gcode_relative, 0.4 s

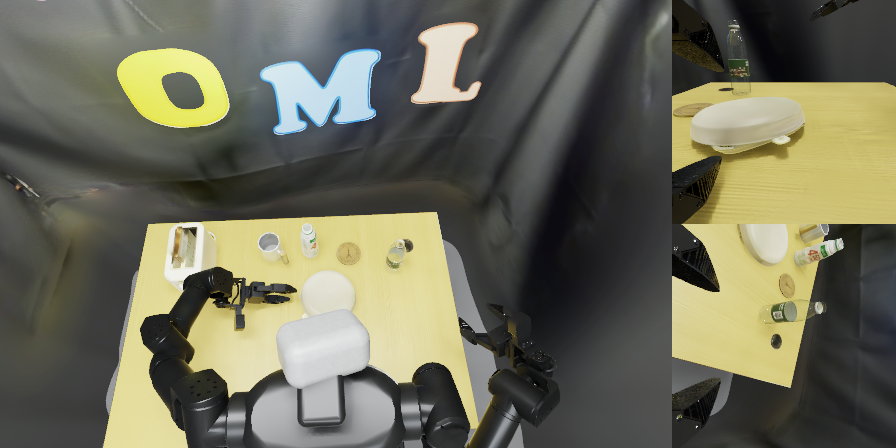R 270 -442 247, 77 31 -56, 37 -93 -1, 92. L 402 108 75, 0 -93 -37, 0 37 -93, 91. Camera -26 -30 1389, 47 -2 -88, -5 -100 -1

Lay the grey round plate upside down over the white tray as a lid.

T2 G91 G1 X-0.3 Y12.7 Z20.4 A0.0 B0.0 C0.0 S92.4
